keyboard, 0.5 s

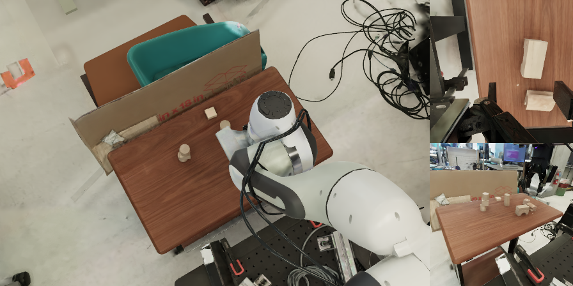R 121 1189 342, 0 100 -4, -45 3 89, 62. Camera 1331, 0 95 31, 100 0 0

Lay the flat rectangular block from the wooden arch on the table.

> a6 f12 w7 i1 e5 x1
